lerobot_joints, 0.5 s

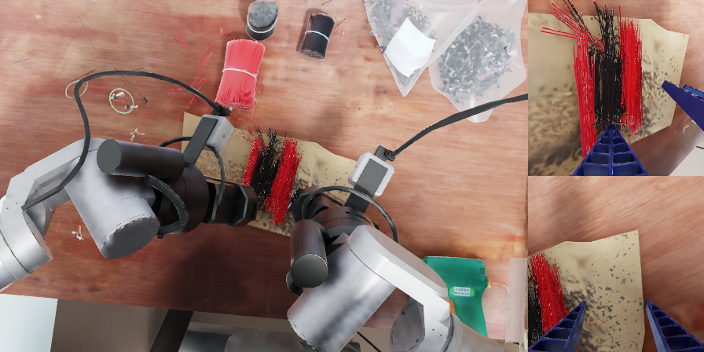R joints -22 -19 52 -114 -1 96 -6, 294 -63 21, 41 -5 -91, -38 -92 -12, 62. L joints -24 46 -47 -105 62 51 54, 282 47 15, 12 -58 -81, -14 -81 56, 0. Camera 237 55 867, 10 -2 -99, 11 -99 3
{"right_j1.pos": -22.4, "right_j2.pos": -18.8, "right_j3.pos": 52.1, "right_j4.pos": -113.8, "right_j5.pos": -0.6, "right_j6.pos": 95.5, "right_j7.pos": -5.6, "right_grip.pos": 60, "left_j1.pos": -23.8, "left_j2.pos": 45.6, "left_j3.pos": -46.6, "left_j4.pos": -105.2, "left_j5.pos": 61.8, "left_j6.pos": 51.0, "left_j7.pos": 53.8, "left_grip.pos": 0}

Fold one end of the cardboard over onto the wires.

{"right_j1.pos": -23.1, "right_j2.pos": -19.4, "right_j3.pos": 53.1, "right_j4.pos": -112.1, "right_j5.pos": -1.0, "right_j6.pos": 93.9, "right_j7.pos": -4.1, "right_grip.pos": 60, "left_j1.pos": -23.9, "left_j2.pos": 45.4, "left_j3.pos": -47.0, "left_j4.pos": -105.0, "left_j5.pos": 61.9, "left_j6.pos": 51.4, "left_j7.pos": 53.9, "left_grip.pos": 0}
